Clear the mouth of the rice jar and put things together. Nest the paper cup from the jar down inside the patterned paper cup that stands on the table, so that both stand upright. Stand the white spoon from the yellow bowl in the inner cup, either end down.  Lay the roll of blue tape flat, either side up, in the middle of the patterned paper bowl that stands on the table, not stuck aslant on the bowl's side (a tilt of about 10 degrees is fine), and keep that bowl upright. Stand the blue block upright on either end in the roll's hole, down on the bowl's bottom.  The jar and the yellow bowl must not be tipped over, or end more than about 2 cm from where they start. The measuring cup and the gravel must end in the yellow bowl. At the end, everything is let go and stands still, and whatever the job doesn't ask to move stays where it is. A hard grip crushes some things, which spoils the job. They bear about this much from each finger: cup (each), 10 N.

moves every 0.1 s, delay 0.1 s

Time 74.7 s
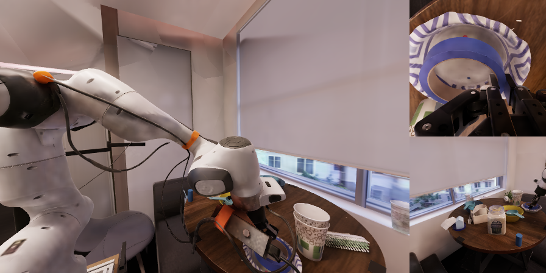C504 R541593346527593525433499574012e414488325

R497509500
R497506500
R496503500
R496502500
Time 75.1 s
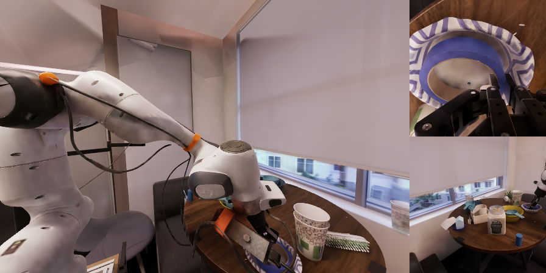C504 R541595346527593525433499574012e415488326

R496501500500500499514
R496501501500500499506
R496500501500500499506
R496499501
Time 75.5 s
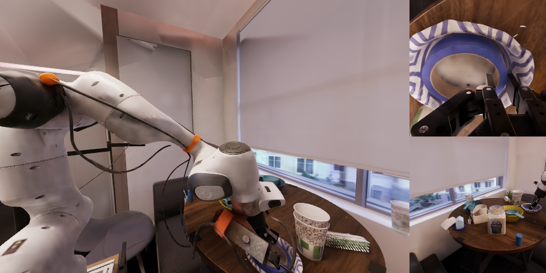C504 R541596346527593525433500574019e415488326

R496499500
R497498500
R498499500
hold
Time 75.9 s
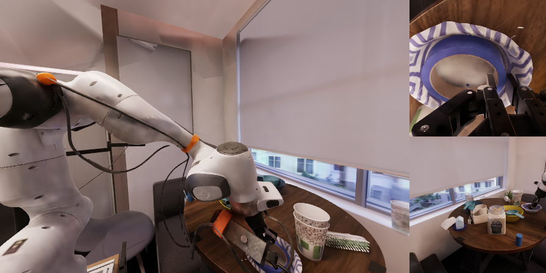C504 R540595346528593525433500574018e414488325

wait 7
R500486500
R500472500
R490460511499500502508
R480453522499500502508
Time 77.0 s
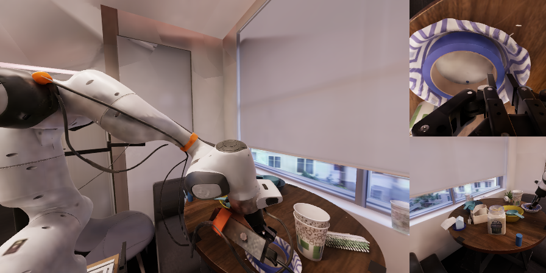C504 R540593346528593525432501574019e412488325

R472462531498500503505
R466474535498500503500
R463486535497501503500
R470495525497501503500
